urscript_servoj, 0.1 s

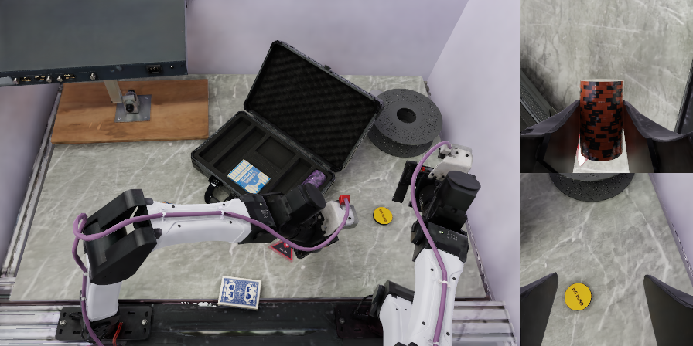R joints -25 42 30 -16 -8 -4, 259 -401 163, 86 -24 -45, -27 -96 0, 84. L joints -69 110 78 -13 6 7, 164 -162 85, 15 -69 -71, -98 -20 -1, 40. Camera -180 -10 958, 51 -3 -86, -1 -100 2
servoj([-0.4323, 0.7324, 0.5307, -0.2727, -0.1398, -0.0742]) # right
rq_move(9) # right
servoj([-1.2061, 1.9276, 1.3572, -0.2317, 0.1064, 0.1296]) # left
rq_move(139) # left

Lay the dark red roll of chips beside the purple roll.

servoj([-0.3891, 0.6887, 0.5100, -0.2978, -0.1506, -0.0805]) # right
rq_move(7) # right
servoj([-1.1406, 1.8874, 1.4392, -0.2582, 0.0584, 0.0642]) # left
rq_move(177) # left
